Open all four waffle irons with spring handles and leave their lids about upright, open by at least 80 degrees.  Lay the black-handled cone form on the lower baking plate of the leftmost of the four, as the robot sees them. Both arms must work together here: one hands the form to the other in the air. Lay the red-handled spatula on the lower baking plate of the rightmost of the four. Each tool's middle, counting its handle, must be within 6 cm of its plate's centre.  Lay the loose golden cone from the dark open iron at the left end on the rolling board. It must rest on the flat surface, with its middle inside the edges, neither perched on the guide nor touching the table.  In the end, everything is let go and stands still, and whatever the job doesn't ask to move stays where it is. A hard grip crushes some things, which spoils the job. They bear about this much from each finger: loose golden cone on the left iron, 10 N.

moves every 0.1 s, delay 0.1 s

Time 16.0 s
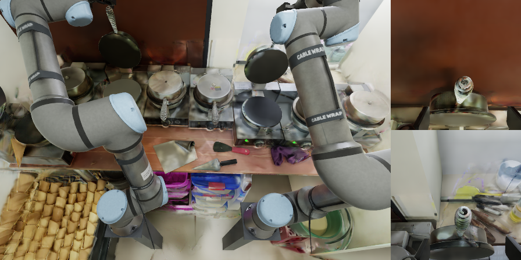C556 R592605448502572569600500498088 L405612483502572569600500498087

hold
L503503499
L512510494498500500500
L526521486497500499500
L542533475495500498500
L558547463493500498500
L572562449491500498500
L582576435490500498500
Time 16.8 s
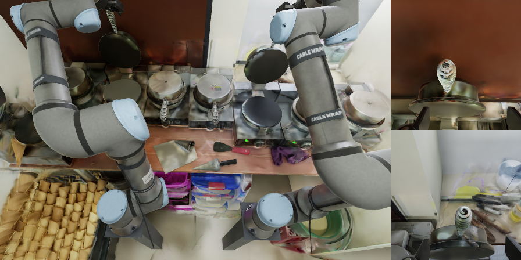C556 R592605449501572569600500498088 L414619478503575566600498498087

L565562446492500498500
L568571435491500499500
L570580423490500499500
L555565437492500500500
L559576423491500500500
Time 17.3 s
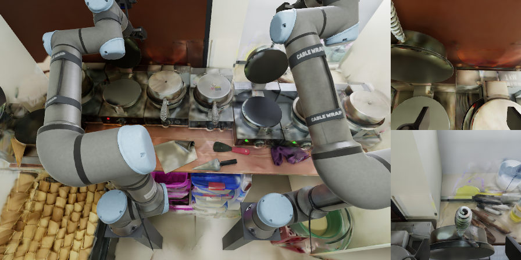C556 R592605449501572569600500498088 L438643458504581558600496498087

L558585412490500501500
L546570428492500501500
L546579417492500501500
L542584410492500502500
L532567427494500502500
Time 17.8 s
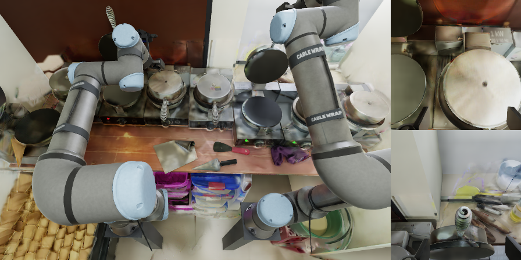C556 R592605449501572569600500498088 L454665435504586550600497498087

L530572421493500502500
L525571421494500503500
L522571422494500503500
L518564429495501503500
L512550445496500502500
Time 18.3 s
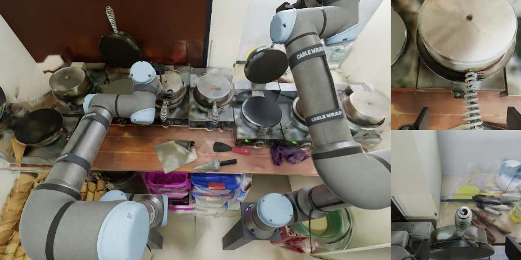C556 R592605449501572569600500498088 L462685413502589545600499498087

L508533463
L504519479
L502510489
L501505495
L501503498
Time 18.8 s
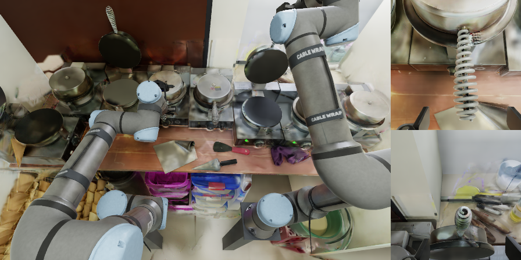C556 R592605449501572569600500498088 L465695402501591542600500498087

L500501499
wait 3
R493506499
R473523496497500502500
R443548489493499505500
R411577478489499507500
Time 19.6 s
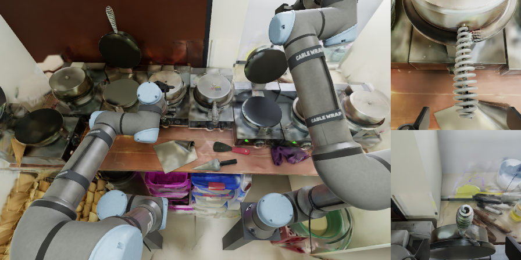C556 R589608448501573568600501498088 L465695402501591542600500498087

R422568480490499506500
R403590466487499506500
R427569471490499504500
R411591455488499503500
R433570463491499502500
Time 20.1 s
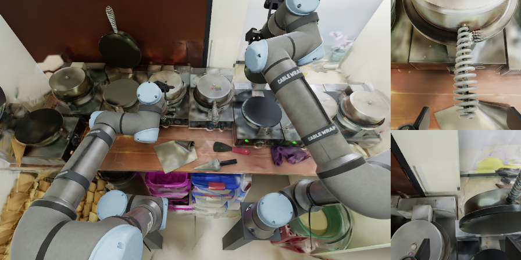C556 R565629440496580560600506498088 L465695402501591542600500498087

R419594444488500501500
R439573455491500500500
R430594436490500499500
R448572449492500499500
R444590433492500497500
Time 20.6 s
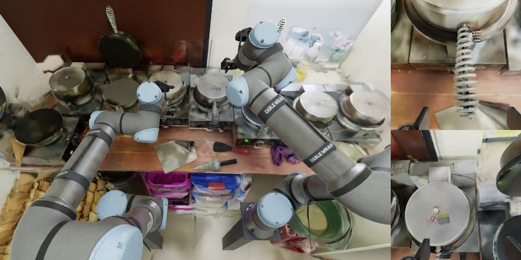C556 R542657423495587550600506498088 L465695402501591542600500498087

R447600424492500496500
R459581437494500496500
R466583435495500496500
R475574441496500496500
R482561451497500496500
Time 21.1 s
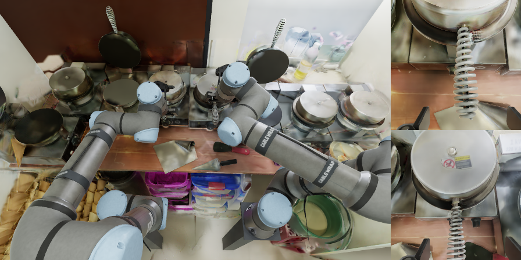C556 R530680405499590544600503497088 L465695402501591542600500498087

R488543465498500497500
R493526479
R497514489
R499507495
R499503497
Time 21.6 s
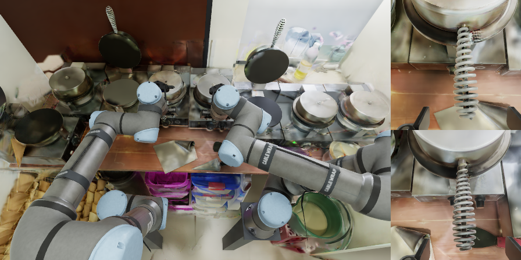C556 R527693395501591542600500497088 L465695402501591542600500498087

hold
hold
hold
hold
hold
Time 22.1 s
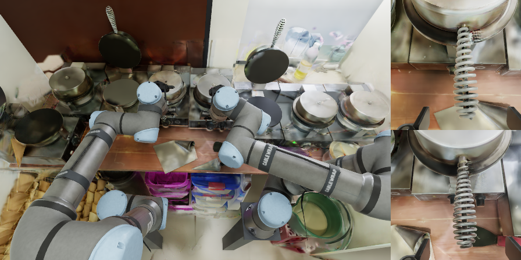C556 R527693394502591542600500497088 L465695402501591542600500498087

hold
R500505503500500500467 L500506502500500500467
R500510506500500500467 L500511505500500500467
R500516508500500500467 L500516507500500500467
R501520510 L500520509
R501519509500500500479 L499519509500500500479
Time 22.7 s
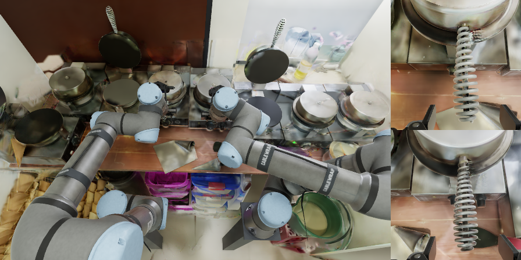C556 R527695396501591542600500497061 L465698403501591542600500498061

R501518509500500500493 L499518508500500500493
R501517508 L499517508
R501515507 L499515507
R501513506 L499513506
R500510504500500500478 L500509504500500500478
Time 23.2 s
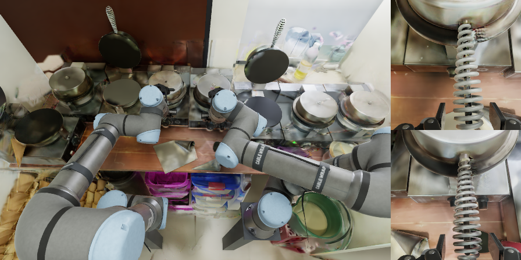C556 R527700398501591542600500497054 L465703406501591542600500498054

R500507503500500500478 L500507503500500500478
R500504502500500500478 L500504501500500500478
R500502502 L500502501
R501501501500500500491 L500500500500500500491
R500500501 L500499500
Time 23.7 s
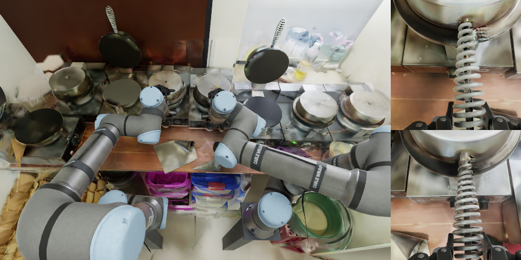C556 R527702399501591542600500497034 L465704406501591542600500498034

R500499501 L500498500
R500498501 L500497500
R501495501500500500492 L500495500500500500492
R501492502500500500492 L500492501500500500492
R501483503500500500492 L500483502500500500492
R500475504 L500475503
R500465507 L500465505
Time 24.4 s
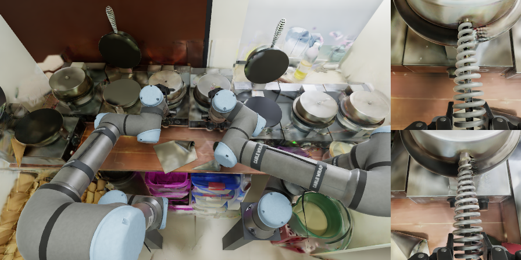C556 R527700399502591542600499498034 L465702406501591541600500498034

R500457509 L500457506
R501450512 L500450509
R501446514 L500446511
R501444517 L500443514
R501443519 L500442516
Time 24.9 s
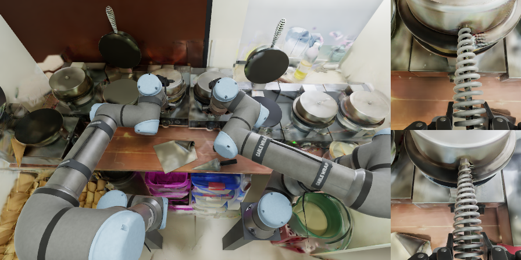C556 R527687402501591542600499498035 L465690408501591541600500498035

R501443521 L500442519
R502444523 L501444521
R502445526 L501445523
R502446528 L501445525502500500490
R502447530502500500490 L501446527
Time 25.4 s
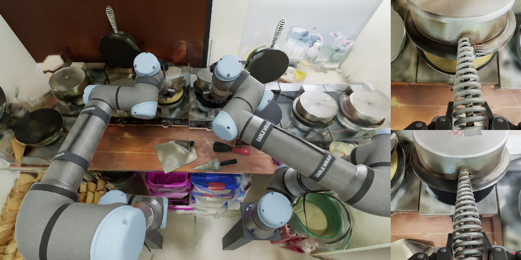C556 R527671408501591542600500498035 L465673414501591541600500498035

R502448532 L501447528
R503449534 L501449531
R503451535 L501450532
R503453537 L501452534
R503454539 L501453536
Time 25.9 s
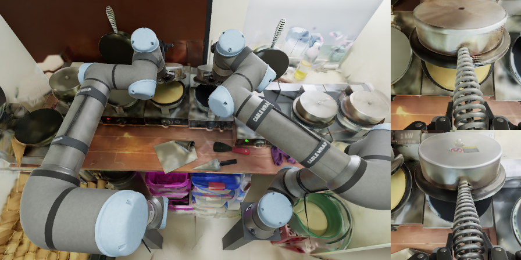C556 R527656417501590543600499498035 L466658423501591542600500498035

R503456541 L501455538502500500490
R503457542 L501456539
R503460543501500500490 L502459540
R503463543 L502461540
R503466542 L502465539
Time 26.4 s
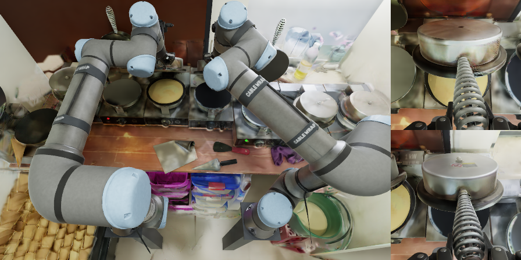C556 R527643429501590543600499498035 L466646434501590543600500498035

R503469541502500500490 L502468538
R503473539 L501471536
R503476537 L501474535
R503480534 L501478531501500500490
R503483530 L501481528
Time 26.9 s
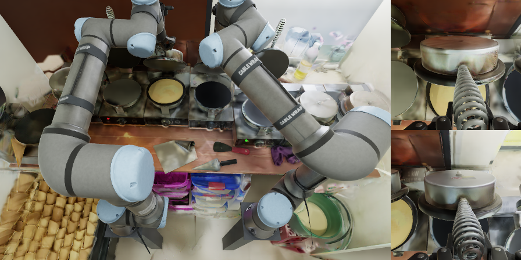C556 R528635440501590544600500498034 L466638444501590544600500498035

R503485528 L501484526
R503487526 L501485524
R502488525 L501486523502500500490
R502489524 L501487523
R502489524 L501487522
